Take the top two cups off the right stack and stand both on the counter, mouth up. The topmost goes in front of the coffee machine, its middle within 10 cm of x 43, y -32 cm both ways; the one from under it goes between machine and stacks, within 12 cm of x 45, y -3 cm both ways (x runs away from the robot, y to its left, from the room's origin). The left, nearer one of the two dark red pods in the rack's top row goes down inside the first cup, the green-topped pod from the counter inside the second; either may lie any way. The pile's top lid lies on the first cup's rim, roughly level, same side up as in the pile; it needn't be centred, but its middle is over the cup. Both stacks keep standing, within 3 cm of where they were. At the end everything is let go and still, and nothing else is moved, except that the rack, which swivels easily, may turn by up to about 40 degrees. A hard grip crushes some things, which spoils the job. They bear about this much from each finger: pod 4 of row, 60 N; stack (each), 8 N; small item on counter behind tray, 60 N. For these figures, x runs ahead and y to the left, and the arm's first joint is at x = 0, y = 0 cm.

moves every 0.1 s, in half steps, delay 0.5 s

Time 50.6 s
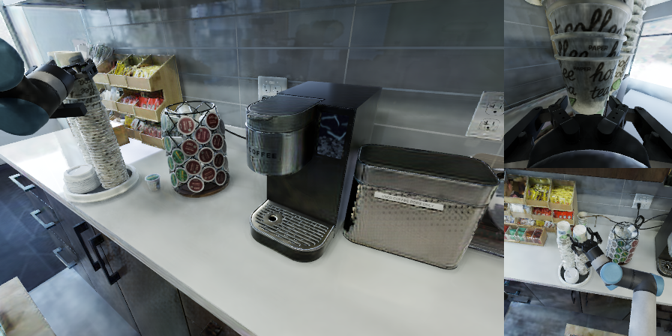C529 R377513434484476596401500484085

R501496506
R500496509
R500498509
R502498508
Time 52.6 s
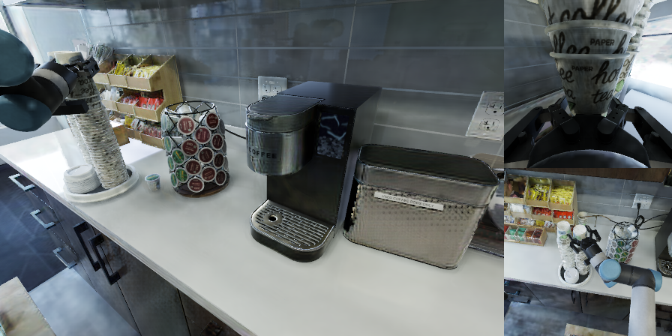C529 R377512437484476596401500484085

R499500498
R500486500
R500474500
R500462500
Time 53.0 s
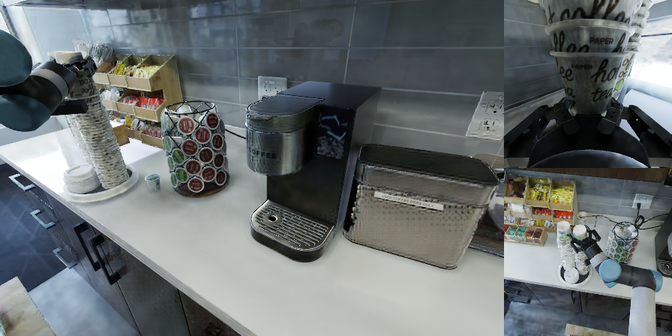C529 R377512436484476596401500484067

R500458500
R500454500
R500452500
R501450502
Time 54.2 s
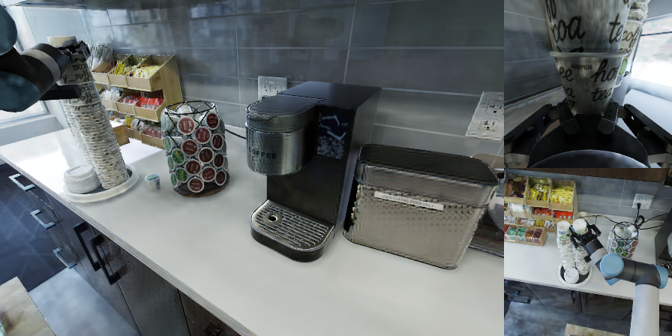C529 R376502436485477596401500484061

R502452504
R502452504
R502452504
R502450504
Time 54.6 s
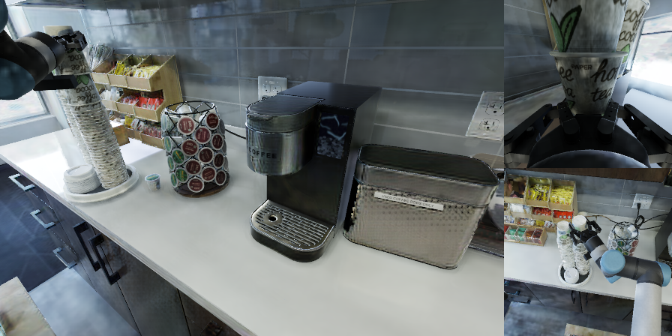C529 R376496436485477596401500484061

R502452504
R501464502
R501476502
R501486502
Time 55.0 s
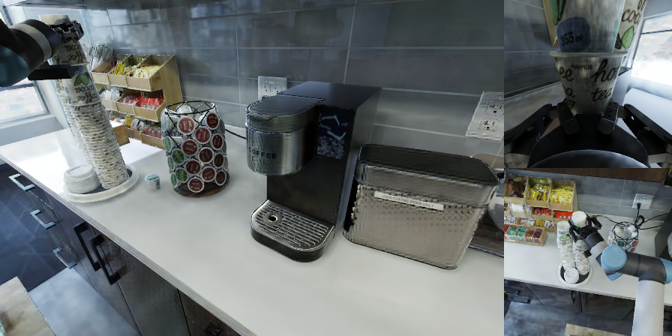C529 R376490436485477596401500484061

R502492504
R502496504
R502498504
hold
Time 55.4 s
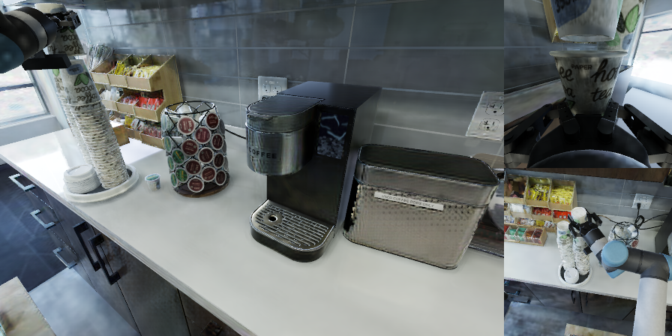C529 R376485436485477596401500484061

hold
hold
hold
hold
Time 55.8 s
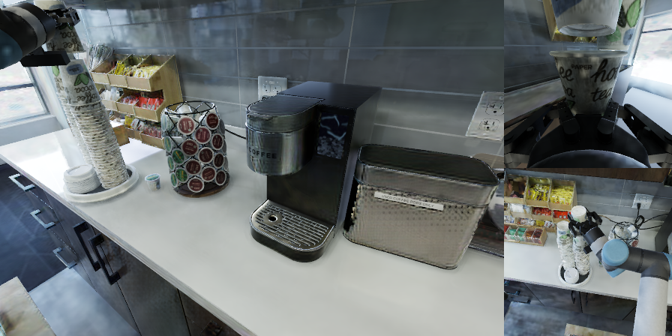C529 R376483436485476596401500484061

R508498490503502501500
R532494465508504503500
R561492428511508506500
R587494389517512508500
R603504355519516507500
R605520337518520505500
R595540335512520503500
R581558348507522501500
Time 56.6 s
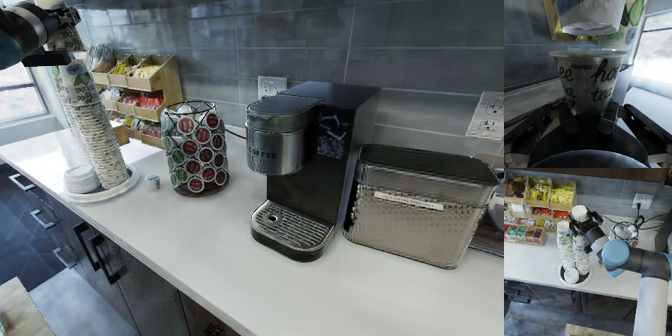C529 R378483435485475596401500485061

R564566371502520499500
R545562406500516500500
R527546439497510499500
R515530466498506501500
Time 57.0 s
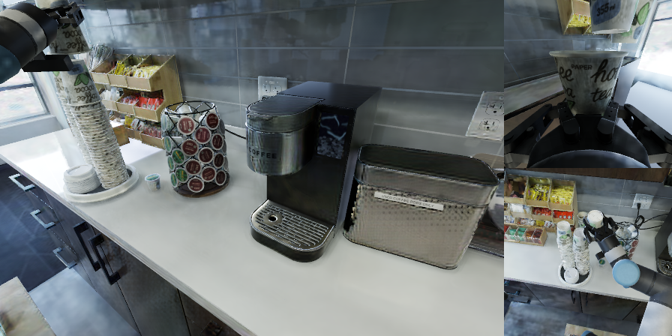C529 R390483419492467594400498491061

R508518483
R503510492
R500506496
R501504497
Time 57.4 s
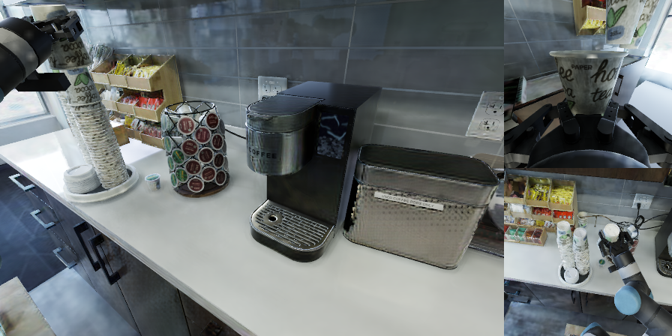C529 R398489403500465594400498499061

hold
hold
R504504500
R516508501500500509500
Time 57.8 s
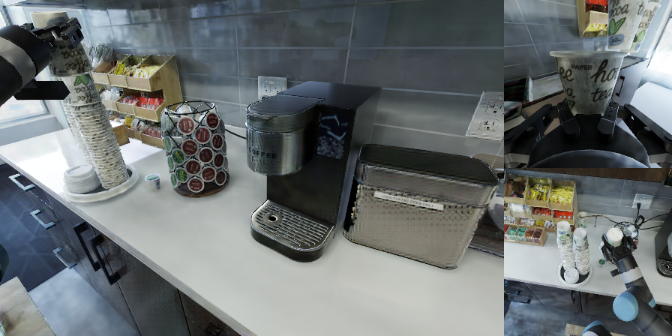C529 R400492400502466594400498501061

R535516499500500520500
R559528499500500533500
R585542498500502548500
R612558494501502564500
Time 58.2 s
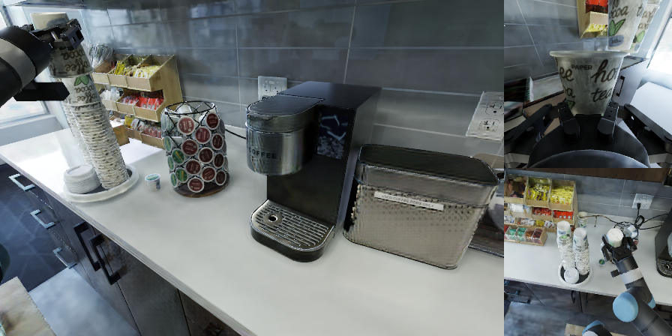C529 R400492400502466594400497501061

R635572491503504578500
R653588484505504592500
R669604475510504603500
R680618465515506612500
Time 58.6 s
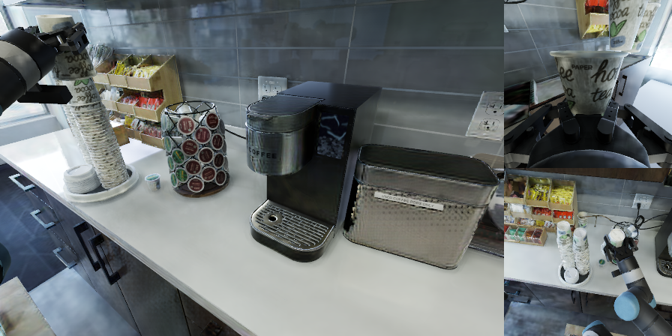C529 R403494400504466594400491501061

R688632455519508621500
R694646443524510628500
R693658432531512633500
R690670421536514635500
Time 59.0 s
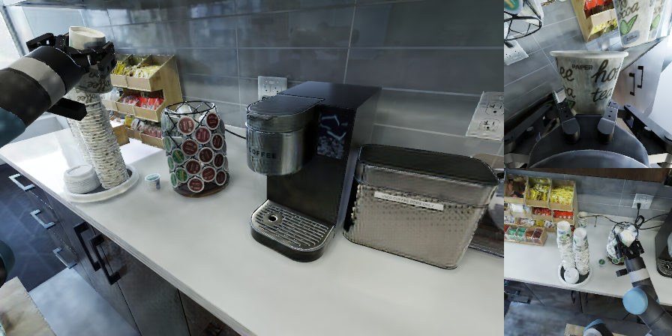C529 R418502399515468594408461502061

R642632436531512605500
R636640428534516606500
R630648420539518608500
R633666405546522618500
